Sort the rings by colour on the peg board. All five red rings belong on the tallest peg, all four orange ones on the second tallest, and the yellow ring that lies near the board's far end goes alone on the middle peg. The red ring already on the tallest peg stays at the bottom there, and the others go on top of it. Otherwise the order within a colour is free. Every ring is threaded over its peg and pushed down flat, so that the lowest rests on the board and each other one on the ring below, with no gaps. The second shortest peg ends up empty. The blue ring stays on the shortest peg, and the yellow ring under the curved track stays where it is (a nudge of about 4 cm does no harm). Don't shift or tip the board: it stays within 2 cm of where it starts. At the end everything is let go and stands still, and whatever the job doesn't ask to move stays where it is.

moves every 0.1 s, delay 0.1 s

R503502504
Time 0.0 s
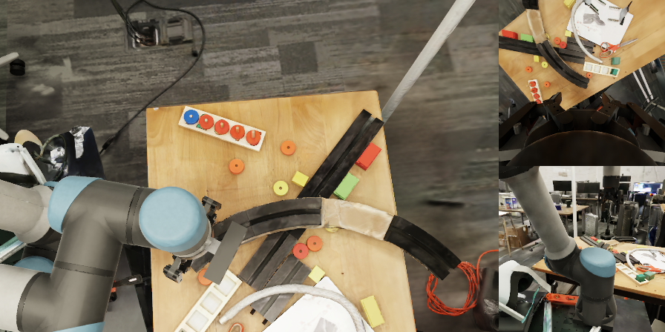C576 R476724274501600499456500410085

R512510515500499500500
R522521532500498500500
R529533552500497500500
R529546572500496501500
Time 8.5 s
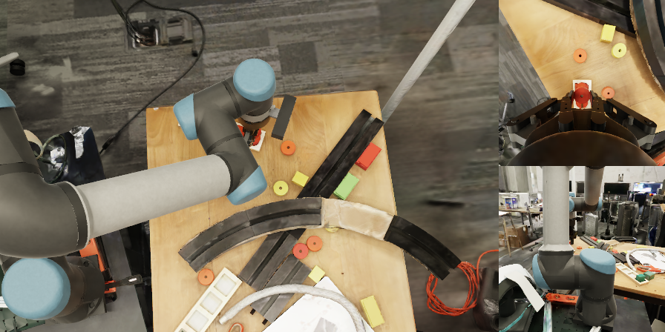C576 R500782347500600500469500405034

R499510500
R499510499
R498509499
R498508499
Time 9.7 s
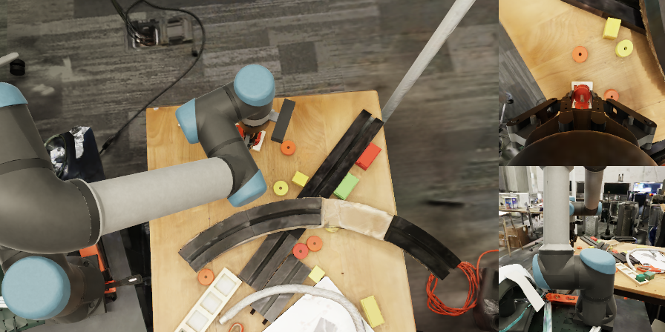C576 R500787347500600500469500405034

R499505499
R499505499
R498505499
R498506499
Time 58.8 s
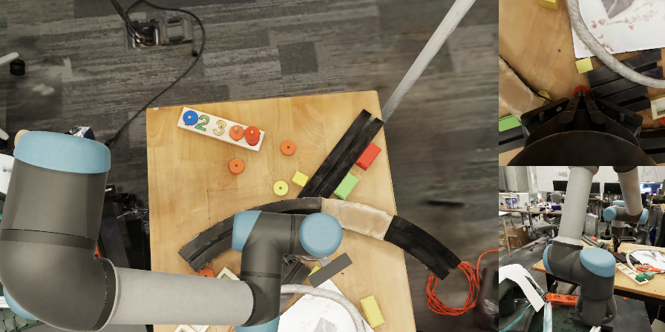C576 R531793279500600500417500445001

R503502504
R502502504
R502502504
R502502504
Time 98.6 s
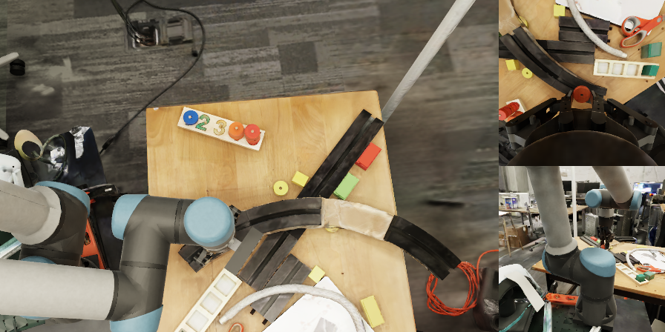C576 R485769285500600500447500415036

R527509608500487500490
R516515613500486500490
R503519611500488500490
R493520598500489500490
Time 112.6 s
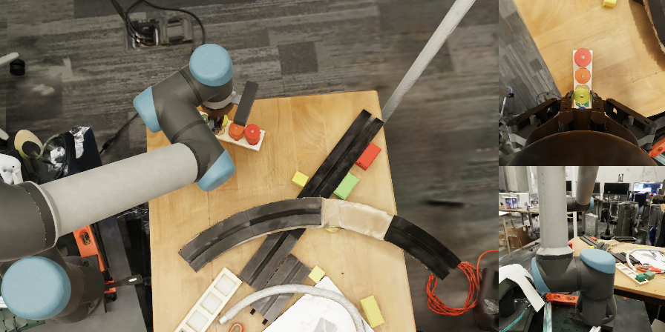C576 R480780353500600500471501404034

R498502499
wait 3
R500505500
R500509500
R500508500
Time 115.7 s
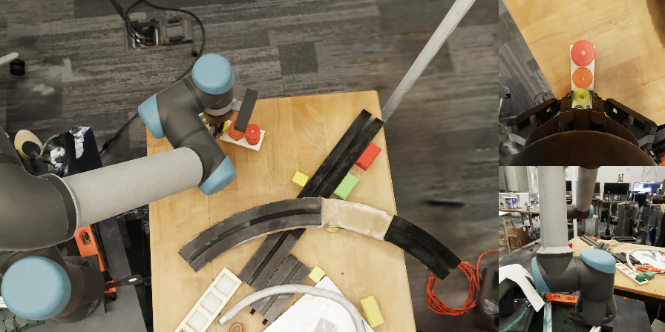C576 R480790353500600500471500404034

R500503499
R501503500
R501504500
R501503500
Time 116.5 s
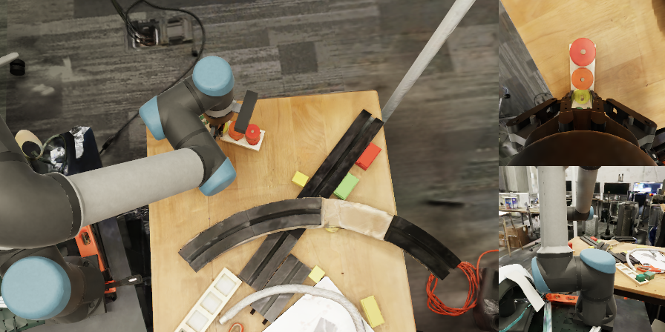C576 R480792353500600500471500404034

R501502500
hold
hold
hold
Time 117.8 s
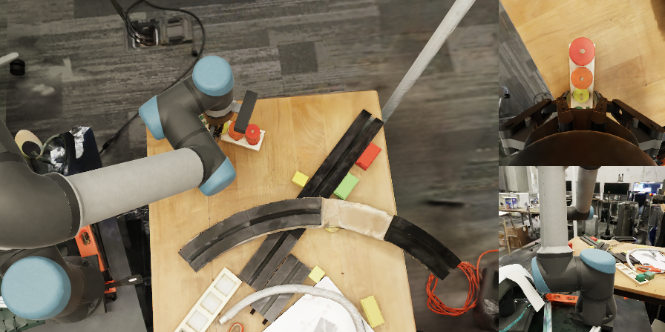C576 R480790353499600500471500404051

R502447501500500499533
R502447501500500499521
R501447501500500500509
R501446501
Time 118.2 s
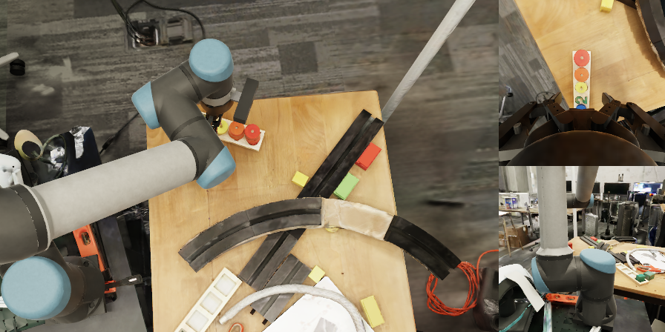C576 R480773353499600499471499404085

R501465501
R501483501
R500497500
R500497500
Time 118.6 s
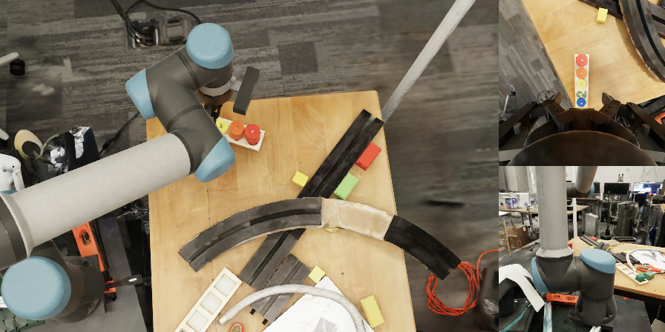C576 R480763353499600499471499404085

R500497500
hold
hold
hold
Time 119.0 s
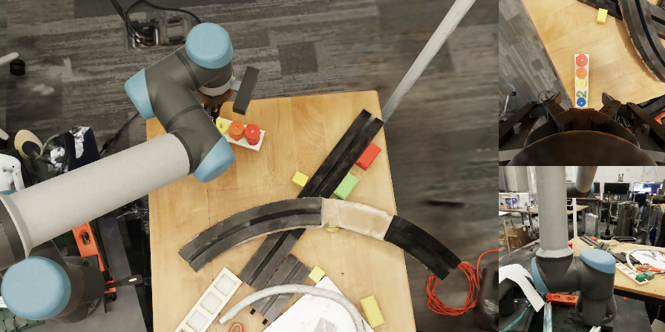C576 R480762353500600500471499404085

hold
hold
hold
hold
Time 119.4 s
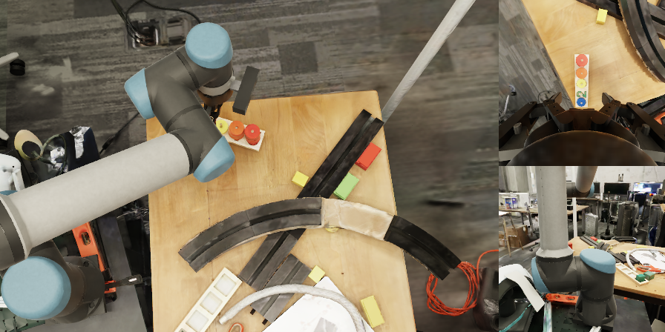C576 R480762353500600500471499404085

hold
hold
hold
hold
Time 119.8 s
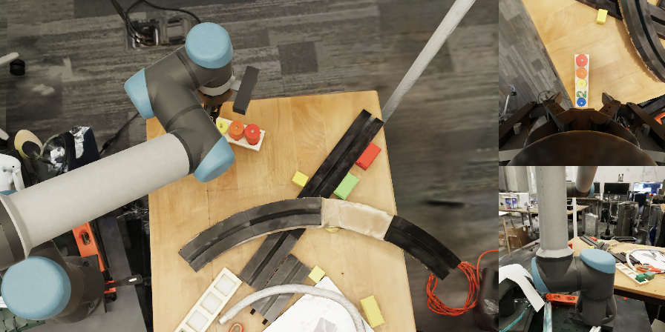C576 R480762353500600500471500404085

hold
hold
hold
hold
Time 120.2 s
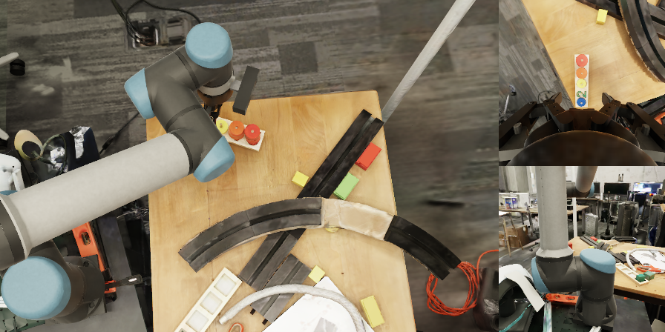C576 R480762353500600500471500404085

done
